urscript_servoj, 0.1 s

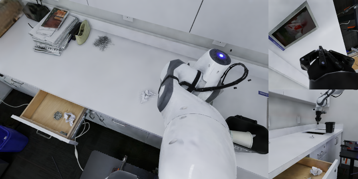R joints -15 11 5 -117 5 128 -71, 577 -86 165, 1 7 -100, -83 56 3, 0. Camera 220 33 867, 41 15 -90, 33 -95 -1
servoj([-0.2548, 0.1953, 0.0812, -2.0384, 0.0954, 2.2308, -1.2386])
rq_move(255)

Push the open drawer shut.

servoj([-0.2074, 0.1286, 0.0982, -2.1460, 0.0676, 2.2914, -1.0911])
